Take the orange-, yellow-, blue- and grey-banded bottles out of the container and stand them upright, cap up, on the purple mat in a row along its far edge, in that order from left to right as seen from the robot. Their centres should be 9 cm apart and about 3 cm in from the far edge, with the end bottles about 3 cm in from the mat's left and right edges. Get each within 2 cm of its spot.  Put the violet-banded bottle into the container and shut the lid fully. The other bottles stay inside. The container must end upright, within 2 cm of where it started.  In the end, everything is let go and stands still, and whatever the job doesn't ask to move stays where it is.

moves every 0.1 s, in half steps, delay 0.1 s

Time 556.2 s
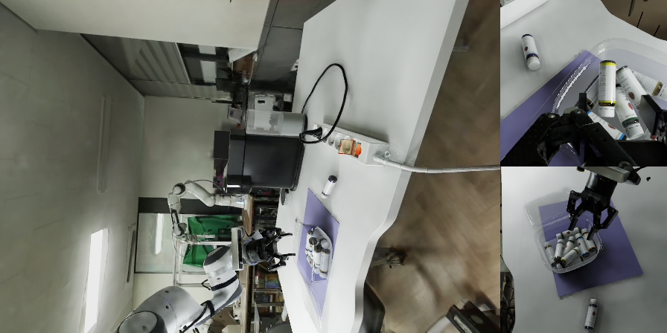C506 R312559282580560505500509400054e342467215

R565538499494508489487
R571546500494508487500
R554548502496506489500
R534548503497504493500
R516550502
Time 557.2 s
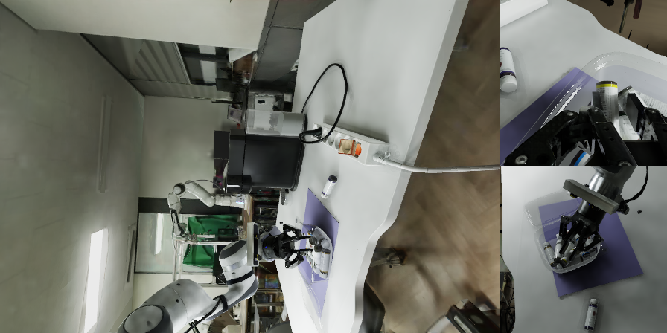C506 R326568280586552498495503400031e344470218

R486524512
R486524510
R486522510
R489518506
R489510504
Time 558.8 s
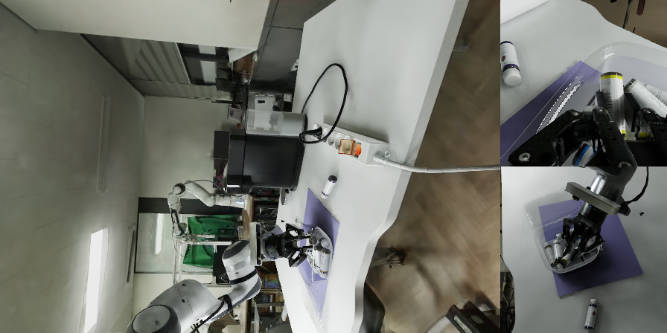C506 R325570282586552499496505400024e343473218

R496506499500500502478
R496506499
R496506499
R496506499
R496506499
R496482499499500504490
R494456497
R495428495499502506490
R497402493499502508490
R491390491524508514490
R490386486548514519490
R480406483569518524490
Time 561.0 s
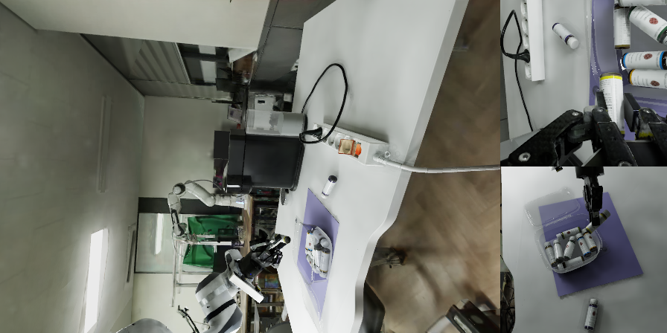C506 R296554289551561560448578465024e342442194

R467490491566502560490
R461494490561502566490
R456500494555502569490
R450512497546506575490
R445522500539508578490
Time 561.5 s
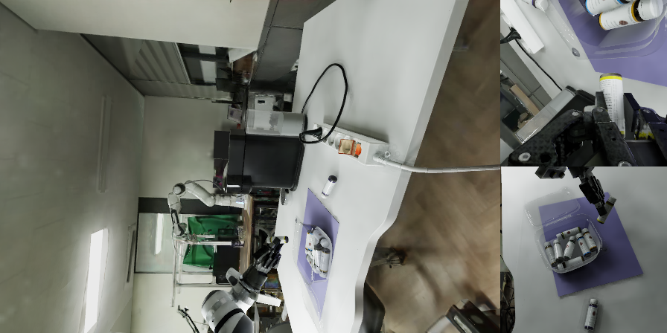C506 R285555289530552580420559492024e339443186

R439538503529514581490
R435550505518520584490
R445570502507524578490
R459586502500526571490
R479568503497520548490
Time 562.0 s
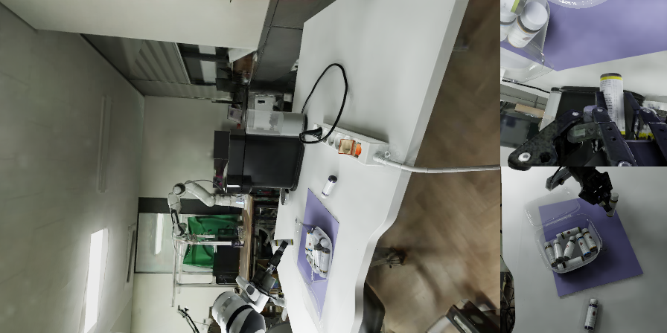C506 R273565288513554583401512508024e335450183

R495544503496514528490
R501518504496508514490
R504502503497504508490
R506496501497504504490
R508498499
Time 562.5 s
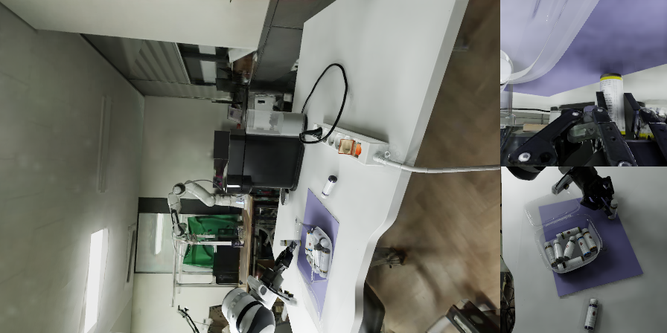C506 R271570289511555583401501512024e333455184

R510500497
R508500497
R507500495
R505500493
R505500493
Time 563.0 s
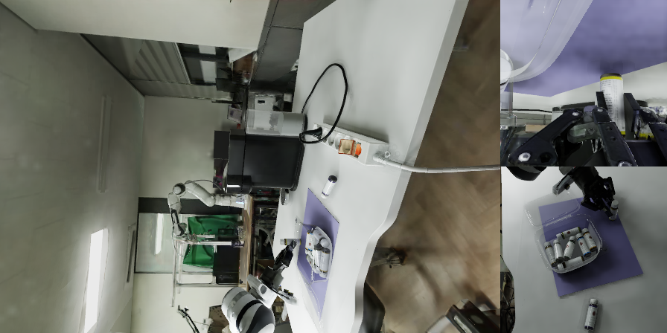C506 R272571290512555583401500514024e333455185

R503498492
R505498495
R507498495
R507498497
R507498497
R504498499
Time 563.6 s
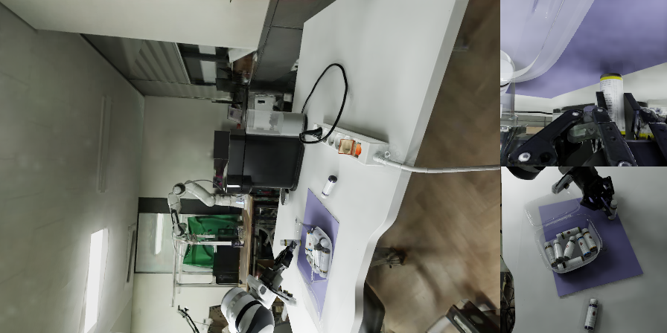C506 R272570289512556582401500514023e333455185

hold
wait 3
R502506500
R504512501
R504512501500498498490
R502512500
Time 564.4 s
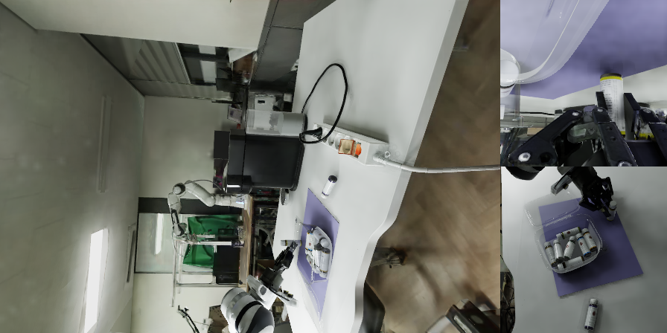C506 R274571289512557582401501515023e334454185

R500508502500498498524
R497506504500498498524
R495506503500498498524
R495504503500498500515
R495490495500498502506
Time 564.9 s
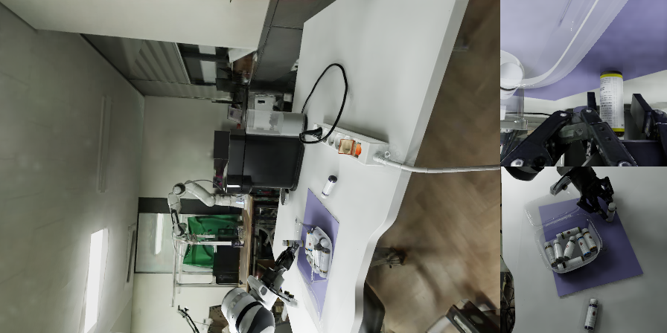C506 R274571288513557581401501514048e334454185

R492476485
R492456473497500506500
R492438458495500507500
R510428449488484488500
R528422446479470467500
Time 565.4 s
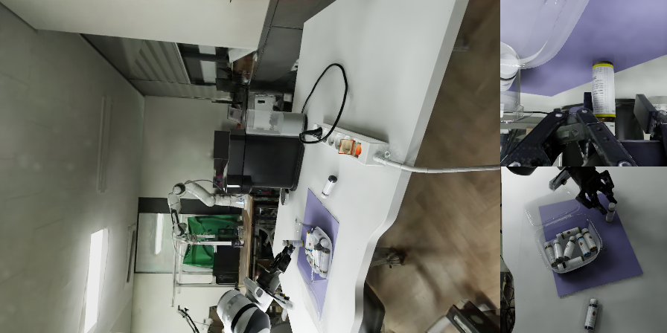C506 R272564284510559580401503510047e337447184

R552434451473456450500
R565444457470450443500
R572458466469448439500
R573468470469446439500
R569474474469444437500
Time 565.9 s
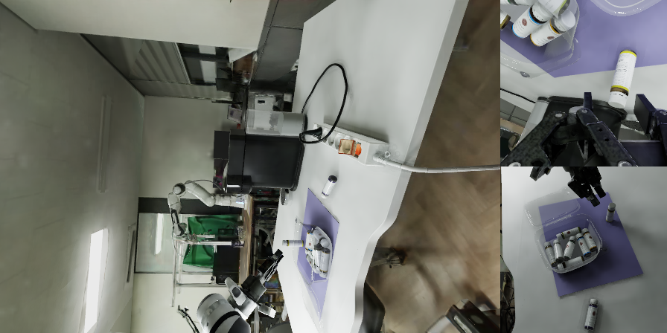C506 R280556279511567573409536481047e344434185

R566476475469444437500
R562478477469444437500
R564480479469446437500
R564482479469450437500
R565484481471450435500
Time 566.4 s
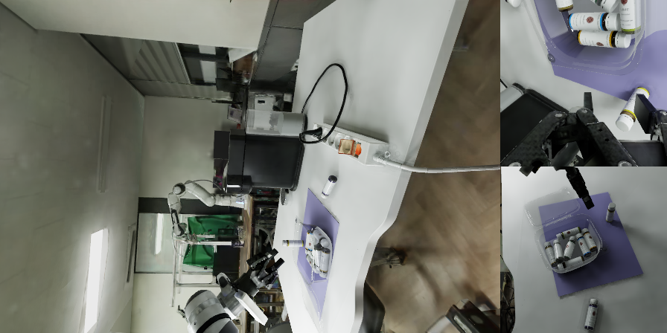C506 R290553276514575564444560443047e353425190

R563484481471450435510
R563486481471450435510
R565488481471450435508
R565490483471450435500
R567492484469450435500
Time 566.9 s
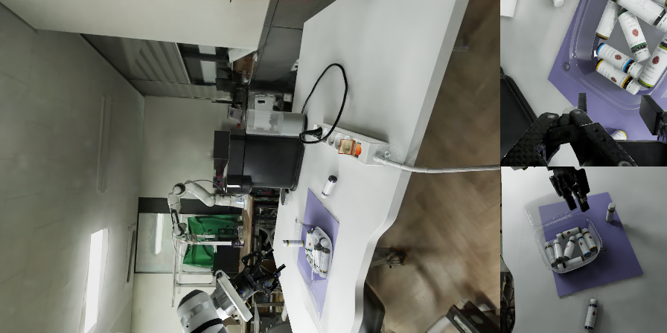C506 R299551274525577558495561421057e358420193

R567492484469452435500
R569494484471452437500
R569496484471452437500
R573504484471452437500
R575508485471450437500
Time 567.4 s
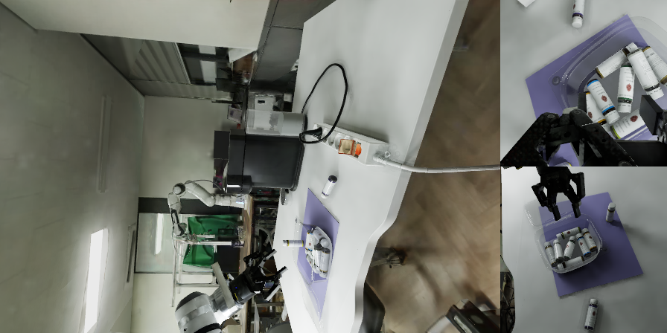C506 R311550271538574555545537419057e360419193

R568530488473450437500
R560550493475448438500
R538544500484464455500
R521534505492480473500
R508518511498492488500
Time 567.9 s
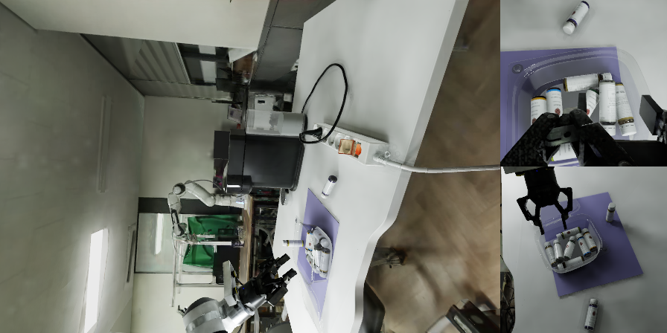C506 R320556267547569555574504432057e359420194

R502506516503498494500
R499500518
R497500518
R498502516
R496504512
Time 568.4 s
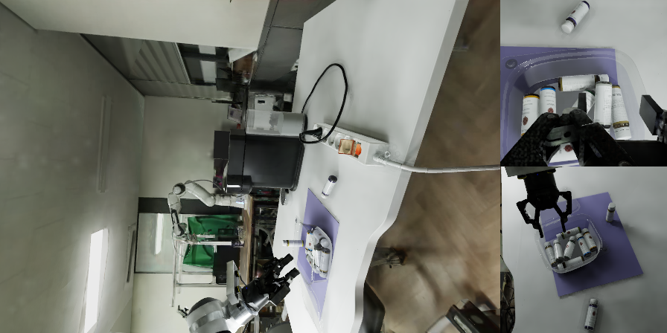C506 R321556269547568556575502434057e358421194

R497506506
R498506502
hold
hold
hold
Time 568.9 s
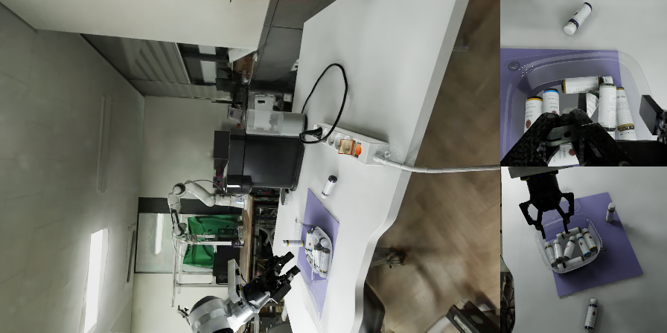C506 R321557270548567556574503433057e357423195

hold
hold
hold
hold
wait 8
R514514514501502496484
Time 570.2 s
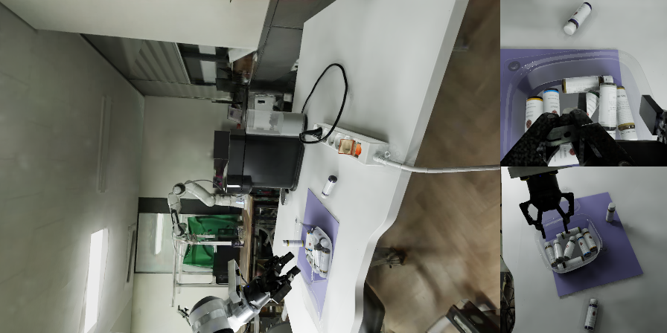C506 R320558270548567556574503433057e357423195

R528530528501506494484
R539548540499508492487
R543562549499508490500
R532566543499506490500
R517564535499504492500
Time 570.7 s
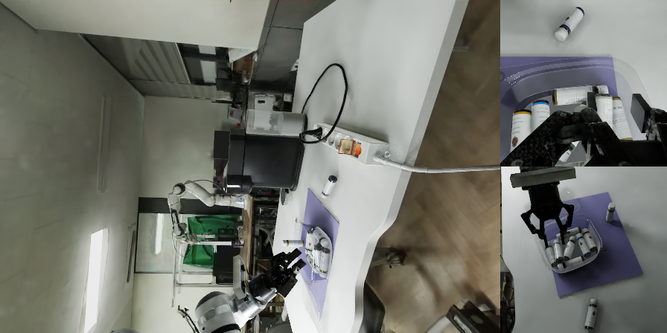C506 R327562274553565555572500430041e354426197

R506560525499502494500
R499556520
R497542518498500498491
R498530516500500498491
R498520516500500500493
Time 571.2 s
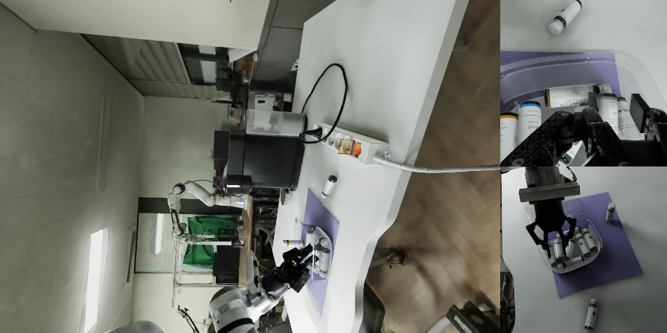C506 R328570275556563554571497430031e351432200

R498514514
R500512514
R500512512
R500512512
R499510508
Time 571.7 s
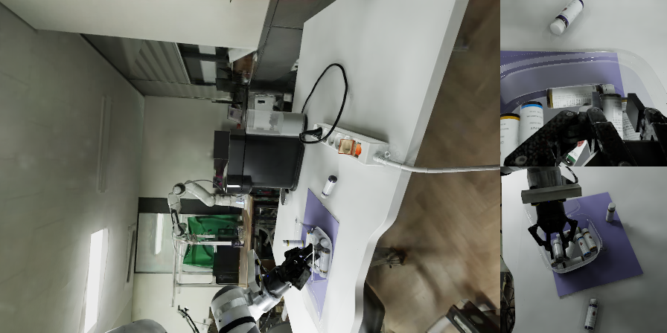C506 R328570276556563554571497430031e350433201

R497508504
R498506502
R498506500498500502494
R498506498498500502494
R498506498
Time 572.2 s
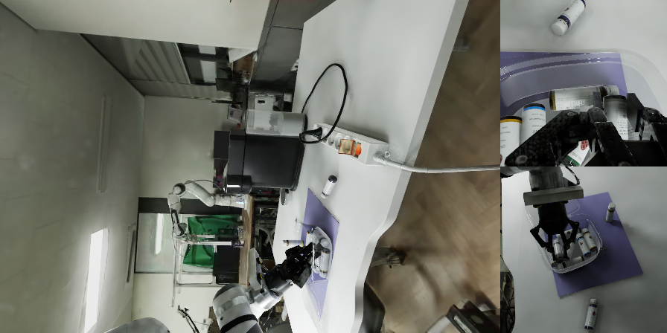C506 R328571277556563554571497430026e349434201

R501508496
R501506496
R501506496
R501506496498500500475
R501506496498500500475
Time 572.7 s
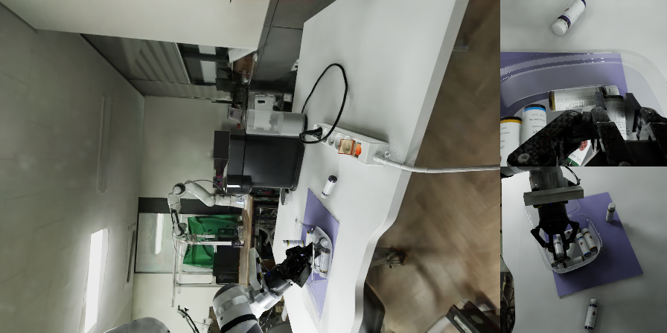C506 R328571277556563554571497430024e350434201

R499508496498500500478
R499506496498500500478
R499506496498500500478
R499506496
R499506496
R499506496
R499506496
R499482496499500504490
R498456498499502506490
R496428497501502510490
R498402498502504514490
R503374496482508524490
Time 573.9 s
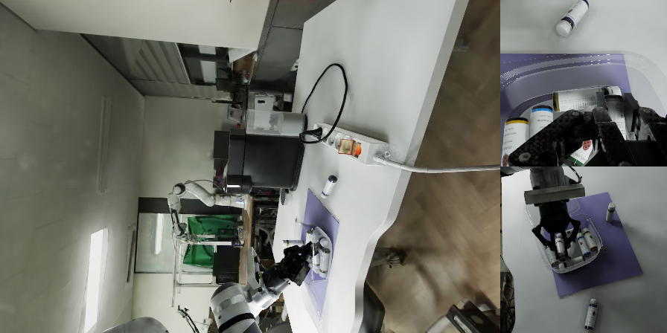C506 R326567279554564555571501430023e353430201

R509358493459512532490
R507360505439516542490
R499368520430518548490
R487398536428522552490
R471430546427522554490
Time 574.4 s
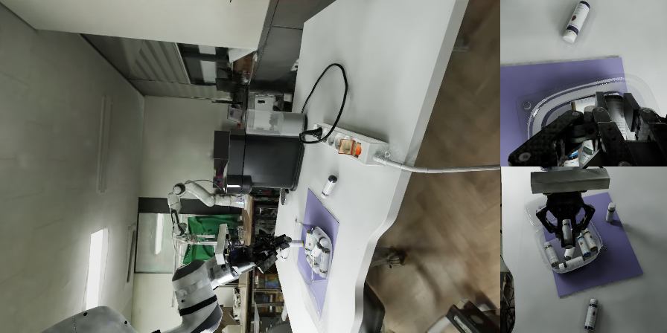C506 R324547285538589524563494422023e367420205

R453468556429526554490
R445494559429528554490
R432516565433532557490
R423528572437534559490
R416540579444538565490
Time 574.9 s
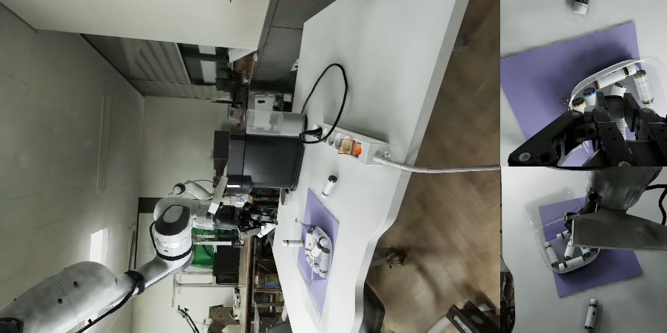C506 R319544299502598482548483414023e377426221

R413544582450540567490
R410554588463540573490
R408560590472540579490
R415582585488536583490
R420602579502532585490
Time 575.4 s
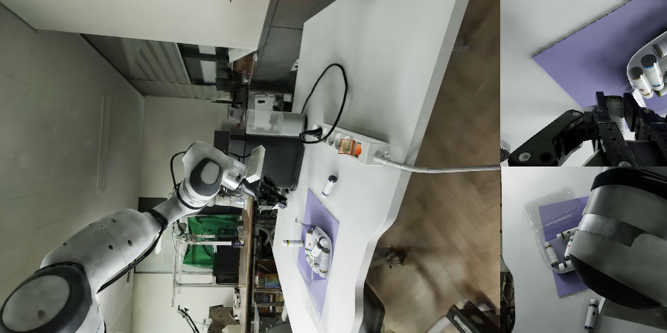C506 R309558318453583470529483406023e384447240

R438608548512522572490
R454604522515516561490
R461558502512508540490
R460512496508502525490
R500500500500500500490
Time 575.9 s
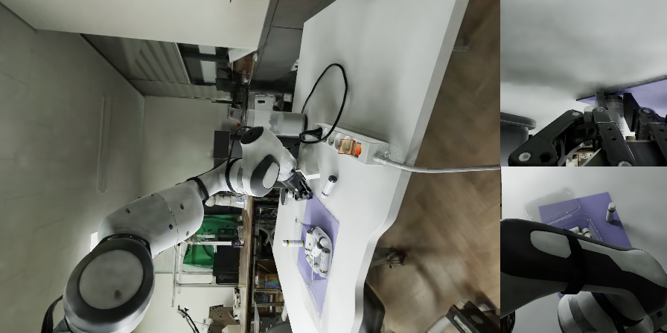C506 R308577325426565483519496402023e393463249

R500500500500500500490
hold
R499500496
R497500493
R493500491
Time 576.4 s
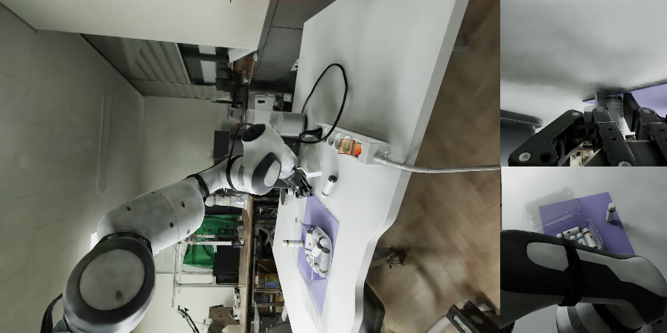C506 R309577327426565485518497402023e394464249

R492500489
R490500488
R490500488
R488492488
R484484486
R473482480500494500490
R463480474500492502490
R457482474498492502490
R457484474497494504490
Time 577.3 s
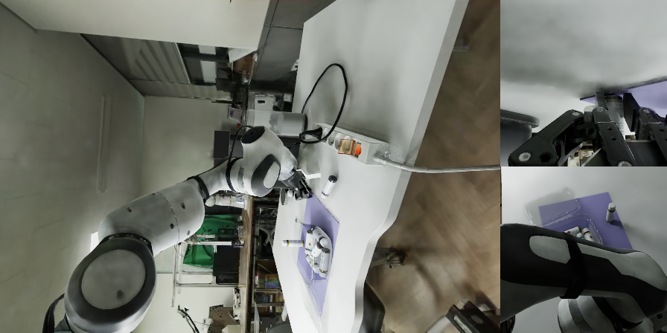C506 R305577325426565483520497402023e393464249

R468486481
R478486487
R487486492
R491486495
R491486495
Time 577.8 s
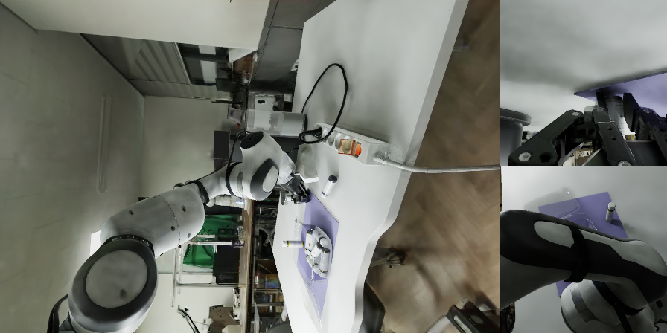C506 R303577323426565482521497402023e392464249

R491486495
R491486495
R494488497
R496488499
R498490500
R500492502
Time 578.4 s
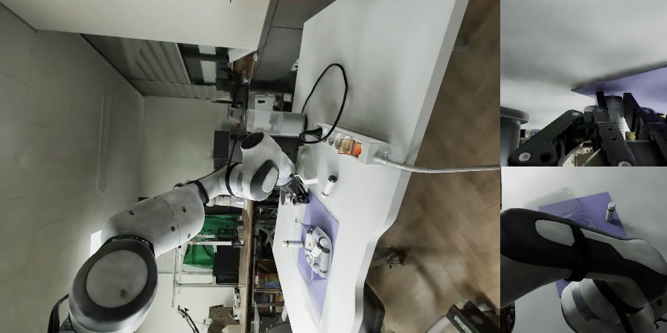C506 R301576322426564481522496402023e391464249

R502492502
R504494501
R504496501
hold
hold
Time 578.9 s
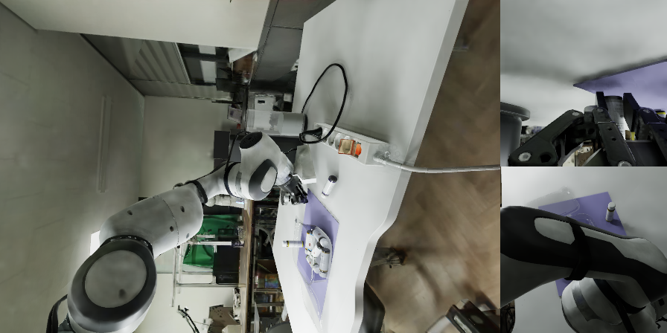C506 R301575322425564481522496402023e391463249

hold
hold
hold
R501502496
R501502496
R501502496
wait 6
R500504502
R500510502
R500512502
R500512502
R500512502500500500538
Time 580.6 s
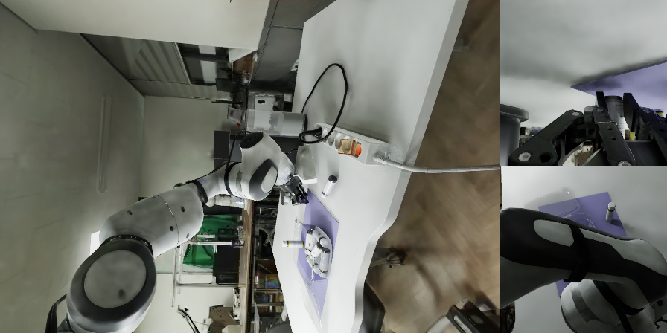C506 R302576322425564481522496402023e392463249

R499510504502500500538
R499510504502500500537
R499510504502500500528
R507492505502500498519
R513476508504500499510
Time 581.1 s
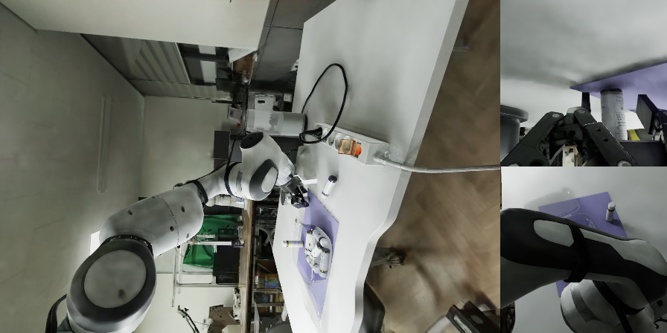C506 R302576322425564481522495402060e392462248

R521454509507500497500
R529436508507500495500
R540408502505496491500
R547390497502494484500
R551390471500486460500
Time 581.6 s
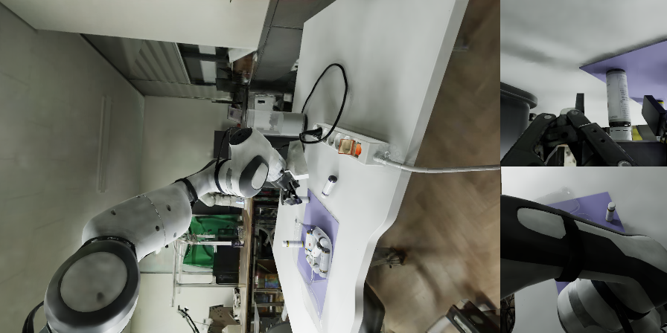C506 R305565325426565483521499402061e392455246

R556400450497476435500
R543428425500468419500
R527452413505464412500
R514482407512458415500
R511502409518454418500
